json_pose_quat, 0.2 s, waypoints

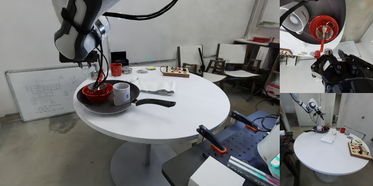R 721 331 188, 55 -20 -81, 36 93 2, 32. Camera -18 480 402, 75 -47 -45, -52 -85 2
{"arm": {"position": [0.721, 0.331, 0.188], "rotation": [0.304, 0.177, 0.935, -0.047], "gripper": 0.032}}

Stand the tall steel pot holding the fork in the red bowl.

{"arm": {"position": [0.714, 0.329, 0.187], "rotation": [0.306, 0.167, 0.936, -0.054]}}
